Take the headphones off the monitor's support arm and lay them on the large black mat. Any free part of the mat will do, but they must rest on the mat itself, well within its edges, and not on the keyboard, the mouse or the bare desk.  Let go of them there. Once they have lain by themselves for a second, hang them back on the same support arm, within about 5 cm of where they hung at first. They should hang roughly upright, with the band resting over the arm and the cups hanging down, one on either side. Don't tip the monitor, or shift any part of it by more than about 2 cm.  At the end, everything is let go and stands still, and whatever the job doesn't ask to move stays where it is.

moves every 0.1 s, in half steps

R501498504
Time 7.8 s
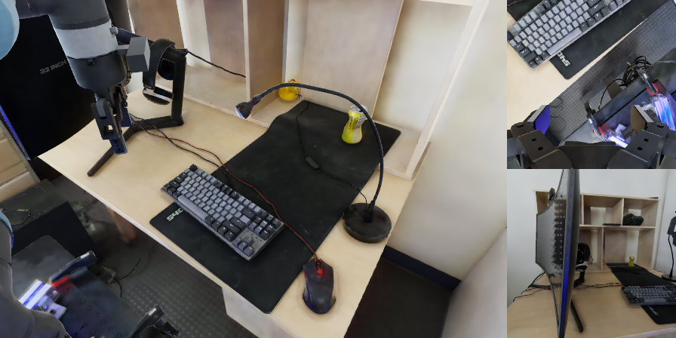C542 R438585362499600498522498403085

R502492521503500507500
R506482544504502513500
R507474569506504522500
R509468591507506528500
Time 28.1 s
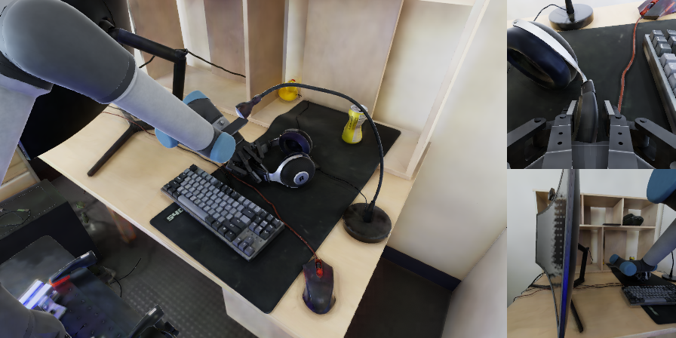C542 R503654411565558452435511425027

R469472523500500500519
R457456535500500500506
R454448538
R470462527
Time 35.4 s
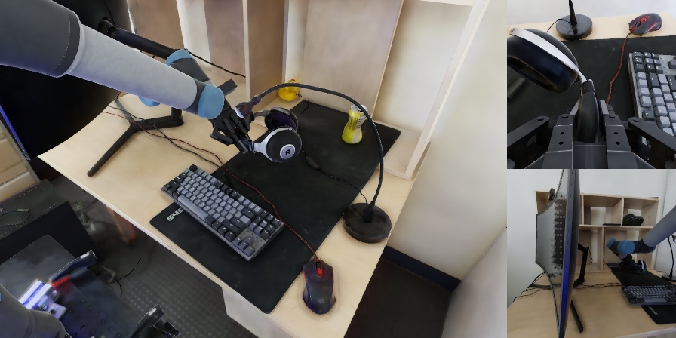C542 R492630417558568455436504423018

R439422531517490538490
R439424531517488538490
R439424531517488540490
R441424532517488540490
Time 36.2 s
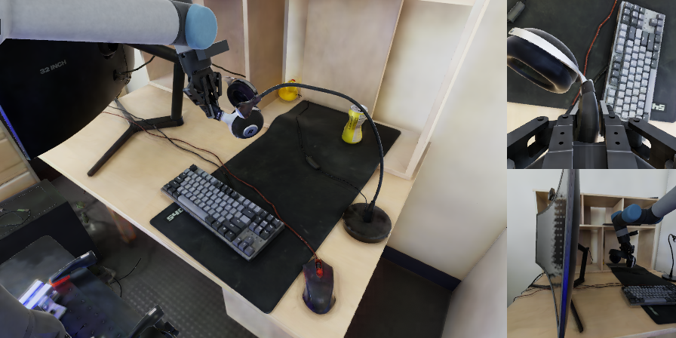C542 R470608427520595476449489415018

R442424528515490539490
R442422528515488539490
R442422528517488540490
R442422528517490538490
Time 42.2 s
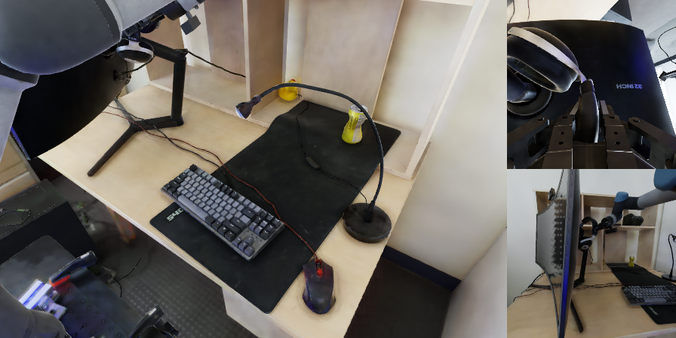C542 R417564460411545501494490401017

R504520513
R505524517
R505524517
R503524517
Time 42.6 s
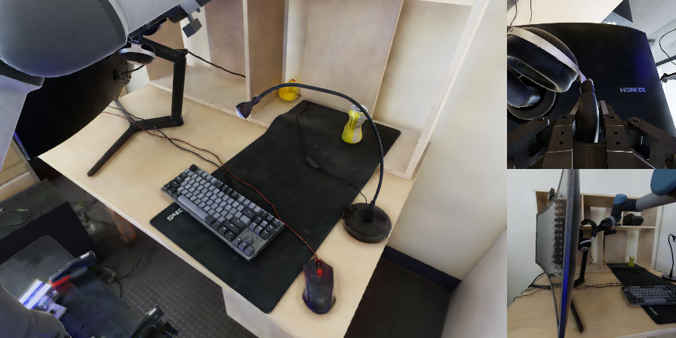C542 R417567463411545500494490401017

R503524517
R503526515
R503526515
R503526515
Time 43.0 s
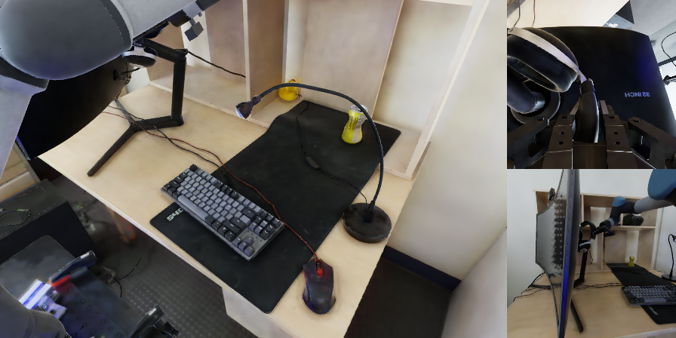C542 R418570465411545500494490401017

R504524513
R504524513
R504524513
R503526515
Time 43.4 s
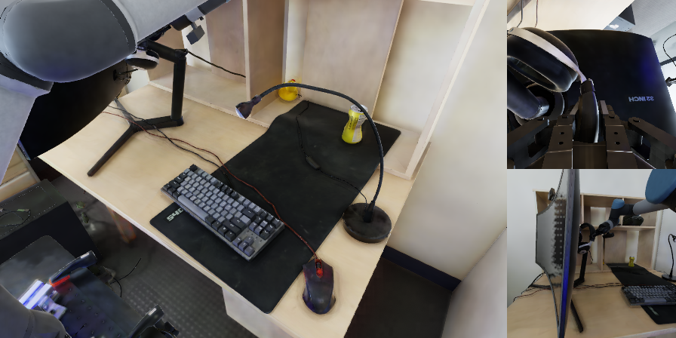C542 R418572467411545500494490401017

R503526515
R504524513
R504524513498498500490
R504526513
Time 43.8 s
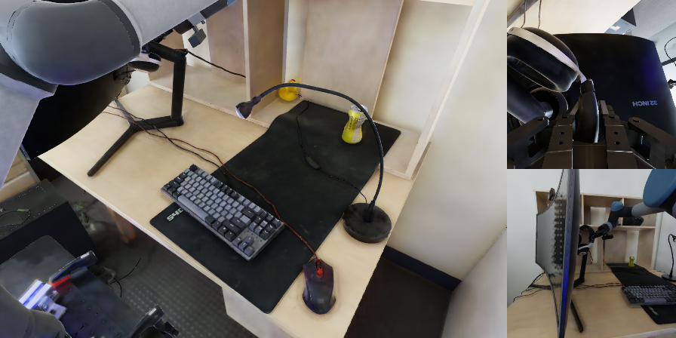C542 R418575469411545500495490401017

R503528515
R503528515
R504524513
R504524513500498500490
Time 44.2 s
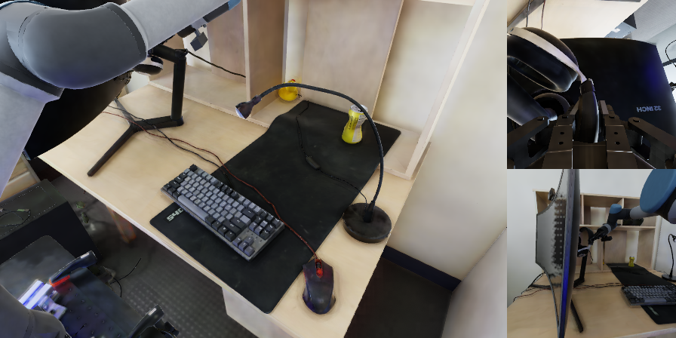C542 R419579471411545499495490401017

R504526511500496498490
R504528513
R504528511498496498490
R504526511
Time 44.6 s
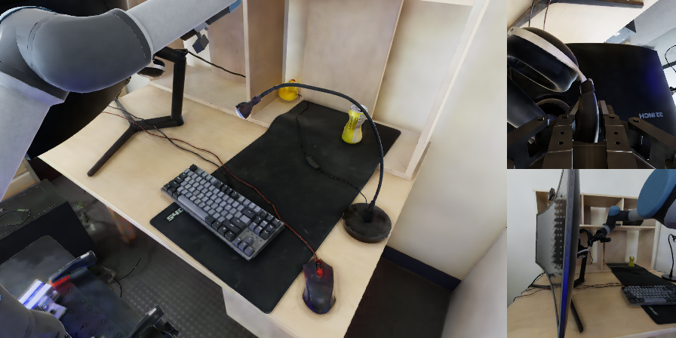C542 R419582473412547498497491400017

R500526508
R499528508
R497530507
R497530507
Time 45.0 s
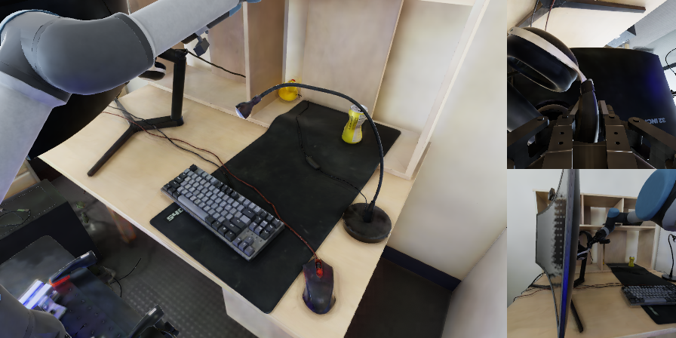C542 R419585474412547498498491400017

R495528505498502502490
R495528505
R493528505497504504490
R493526505
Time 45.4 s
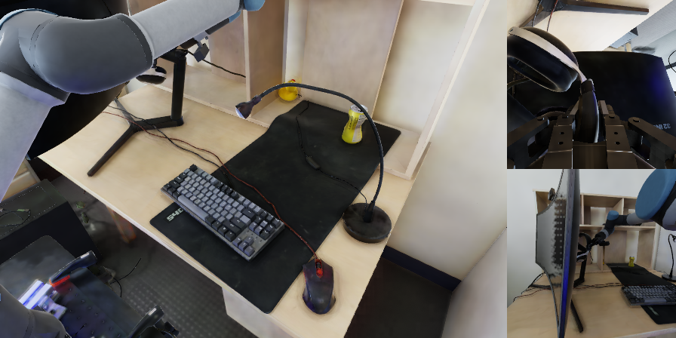C542 R418589475411547498497490401017

R491528502497504504490
R493524503
R494516501
R494514501500504502490
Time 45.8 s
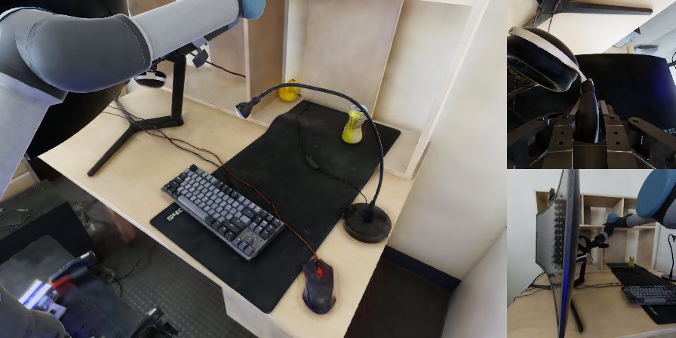C542 R417593476411545500495490401017

R492520499499506504490
R492524500499506506490
R494522501499506504490
R494522501499506504490
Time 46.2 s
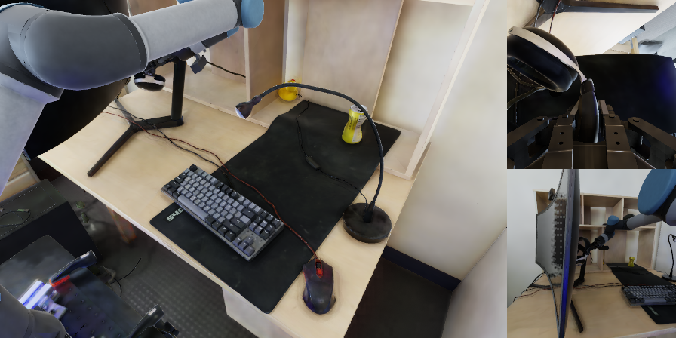C542 R415596476410543503492489401017

R496520499497506504490
R498518498497504504490
R500516498500504502490
R498520498500504502490
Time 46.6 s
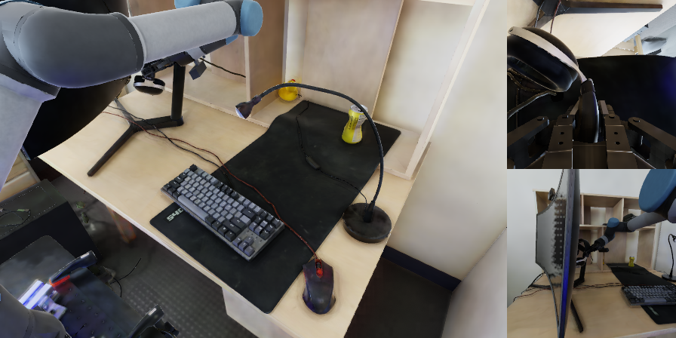C542 R414599476409542505490489401017

R500516498500506502490
R500514498
R500512498499504504490
R500512498
